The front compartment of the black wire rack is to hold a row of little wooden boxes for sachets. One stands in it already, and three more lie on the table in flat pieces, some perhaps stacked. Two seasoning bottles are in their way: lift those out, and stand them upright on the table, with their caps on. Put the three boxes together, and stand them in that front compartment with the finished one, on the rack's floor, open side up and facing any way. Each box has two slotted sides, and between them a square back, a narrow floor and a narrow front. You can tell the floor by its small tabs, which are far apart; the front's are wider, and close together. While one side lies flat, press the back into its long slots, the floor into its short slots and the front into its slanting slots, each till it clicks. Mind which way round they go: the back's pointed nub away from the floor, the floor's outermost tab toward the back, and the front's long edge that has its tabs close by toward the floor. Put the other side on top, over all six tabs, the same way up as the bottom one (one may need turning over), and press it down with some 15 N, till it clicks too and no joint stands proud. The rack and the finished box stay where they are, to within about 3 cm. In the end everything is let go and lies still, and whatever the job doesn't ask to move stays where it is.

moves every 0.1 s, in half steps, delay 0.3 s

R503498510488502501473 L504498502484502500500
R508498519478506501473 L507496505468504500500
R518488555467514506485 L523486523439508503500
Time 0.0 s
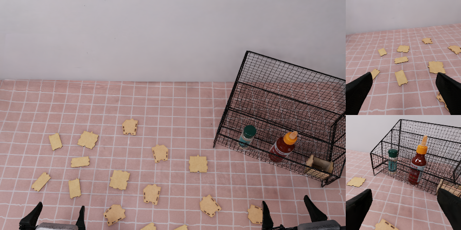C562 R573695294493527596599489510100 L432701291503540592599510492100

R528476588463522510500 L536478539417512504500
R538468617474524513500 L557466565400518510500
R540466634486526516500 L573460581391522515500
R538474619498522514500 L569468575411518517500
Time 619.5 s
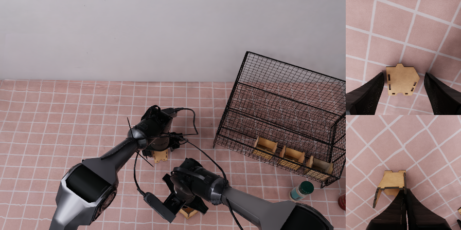C562 R510722299500600500424500565002 L493733341501600501597499524053

R578574439469496460499 L504502498500502500491
R598596421460496449499 L502502500500500500491
R602594420460498451499 L500488500
R605594416458498449499 L500476500
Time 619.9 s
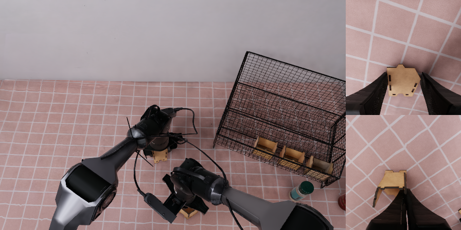C562 R510722299500600499423500564002 L492733341501600501597499524051

R603592416458498451499 L498468500
R603592418457498453499 L500460500500500502490
R600592420457498455499 L500462502
R500500500500500500499 L500500500500500500490
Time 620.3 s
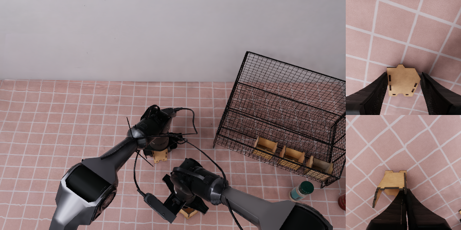C562 R510722299500600499423501564002 L492733340500600500597500524051

R500500500500500500499 L500500500
R520516488495500493499
R524518485493500491499 L502488502
R522518485493500491499 L502488502
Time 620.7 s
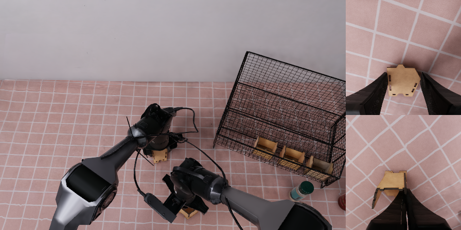C562 R510723299500600498423501564002 L492732340499600498597501524051

R513510490497502494499 L503468506
R509502495498502496499 L503448510506500497490
R504496497500502498499 L503450510508500497490
R502492498502502498499 L503456508506500497490
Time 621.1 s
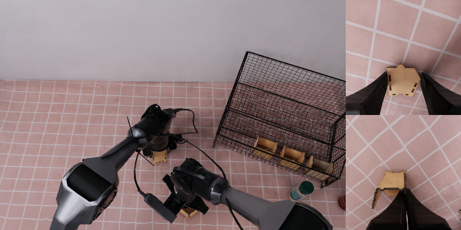C562 R510723299500600499423500564002 L492732340499600498597502524051

R502494498 L503462506506500499490
R502494498 L501466506506500499490
R502494496 L501466506506500499490
R504494497 L501468506506500499490
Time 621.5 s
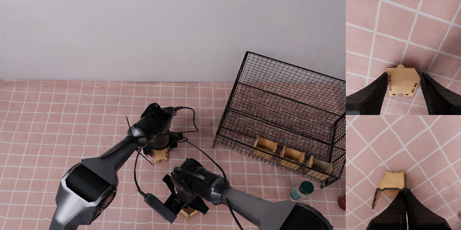C562 R510723299499600499423500564002 L492730340500600499597501524051

R504494498 L501472506
R504494498 L500482504
R502494498 L498490504
R502496498 L498498502
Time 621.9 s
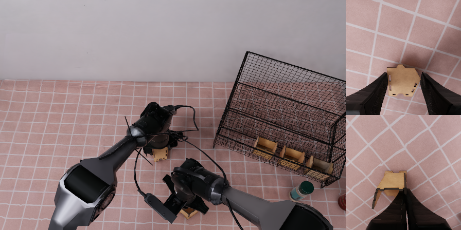C562 R510723299499600499423500564002 L493727341501600500597499524051

R502496498
R502496498
R502496498
R500496500
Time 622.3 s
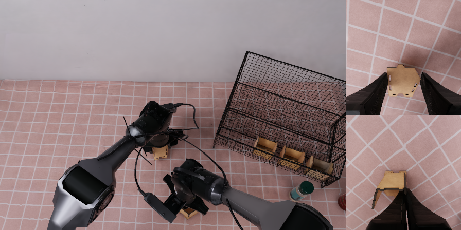C562 R510723299500600499424500565002 L493726341500600501597499524051

hold
R498496502
R496496502
R496496503
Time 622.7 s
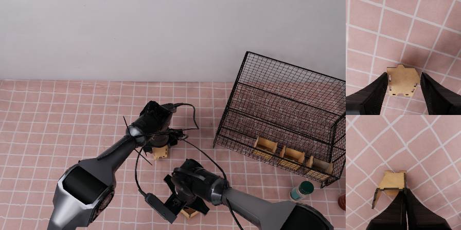C562 R511723298501600499424502565002 L493726341500600501597500524051

R494500503
R494502501
R494504501
R494504501
R494504503502500504514
R494504503502500504510
R496504503500500502506
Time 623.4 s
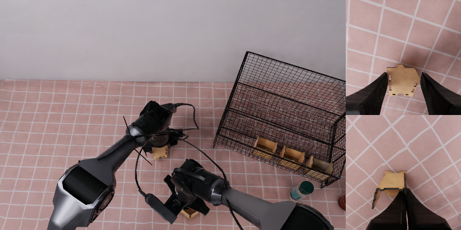C562 R511723298501600499424502565002 L493726341500600501597500524051

R498502504
hold
hold
R498498500
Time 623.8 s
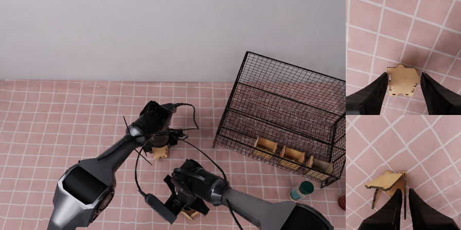C562 R511723298501600499424501565012 L493726341500600501597500524051

R498496500
R498474500
R498452500
R506434499500508500500
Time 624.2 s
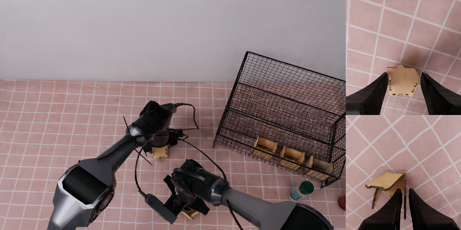C562 R511723298501600499424501564012 L493726341500600501597500524051

R517426494498516500500
R550442488498550500500
R578458485498580500500
R601472484498604500500
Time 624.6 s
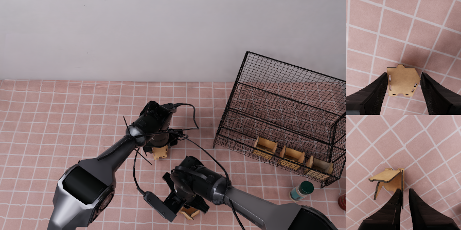C562 R510717299500600500424500565012 L493726341500600501597500524051

R609482483498614500500
R607484485500618504500
R604484486503620506500
R598486490505616509500
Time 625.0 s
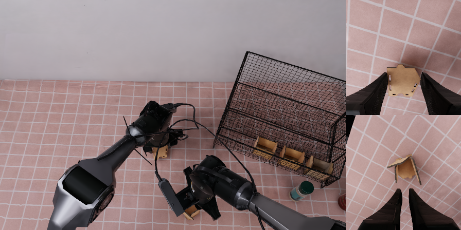C562 R524709296500600500463500593012 L493726341500600501597500524051

R592486491507612511500
R590488493508612513500 L506484487500506498490
R590488493510614515500 L513470473502514498490
R590488493512616518500 L528442437504532497490
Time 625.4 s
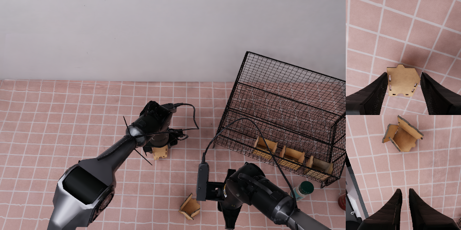C562 R540707293497600502527499596012 L493726341500600501597500524051

R588488492514616520500 L539420410506546497490
R573490495514596516500 L546418391506556497490
R557492497512578514500 L548426385504560497490
R534494500507546507500 L549448375502566500490
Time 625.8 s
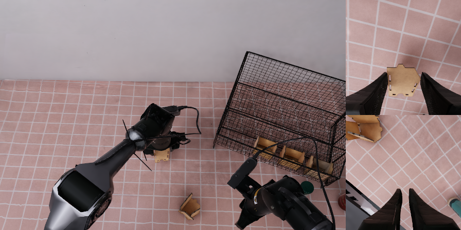C562 R555705291493599512579499561012 L496719333502600503599498512051

R518496502505524505500 L551464365500572502490
R510498503504510500500 L551486361497576506490
R508500501 L549502365495576507490
R506500501 L541524392495562509490
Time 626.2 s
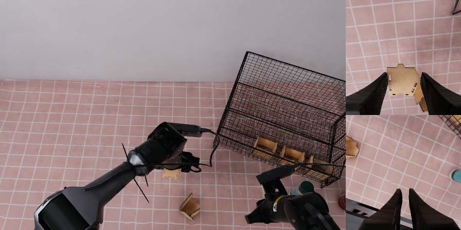C562 R561704290492598519594501533012 L505708314505600505597496476051

R506500503 L534536420495550509490
R504500502 L521534460495528507490
L511534489495514505490
L504524502
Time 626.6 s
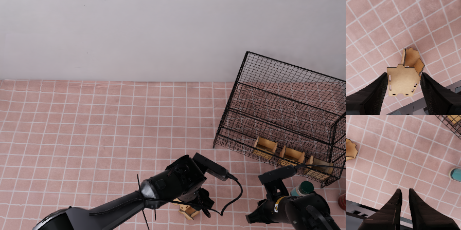C562 R561704290492598520595501532012 L514709295503600502581499441051

L504512502
L503506504
L503504504
L504504502
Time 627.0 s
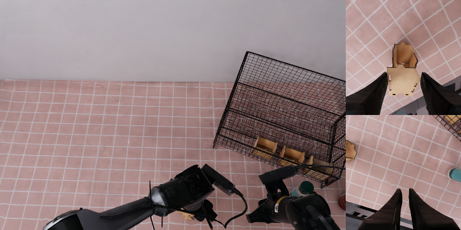C562 R562704291493598520595500531012 L514712293499600500577501437051

L503504504
L502504502
hold
hold
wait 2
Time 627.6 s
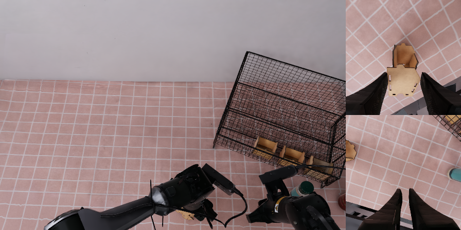C562 R562704291493598520595500531012 L514713294500600500577501436051

hold
hold
L496492498500500498490
L494484497
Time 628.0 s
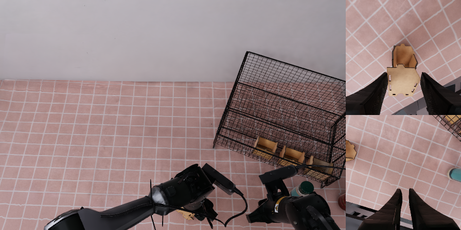C562 R562704291493598520595500531012 L515713294500600500577500436051

R480500500494488499510 L462484481509506491490
R460502501490478497510 L428484465516514484490
R413502502483460494506 L389494448523524477490
R375506499477448489500 L370500442530532471490
R359508497475446487500 L360506441532536468490
R359510497480452485500 L360506441534536466490
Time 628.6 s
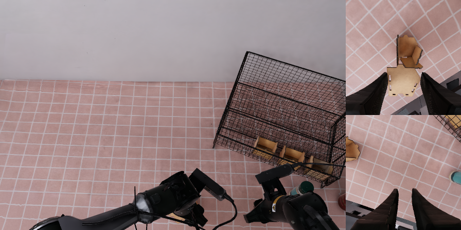C562 R556703291492598518591501540021 L504711288507600505574498432051

R357510497484458486500 L397520455527528473490
R354510494488462486500 L433534468521520480490
R370514494491470489500 L471540486511510489490
R386518492493476491500 L493538495507504493490
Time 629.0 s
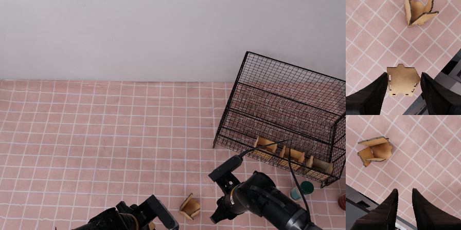C562 R532705292495600505576501565021 L481714278526595517558499419051

R430528494495486493500 L502522500505502495490
R463538493497492496500 L502512500
R487536494 L500506500
R490530497 L498504498
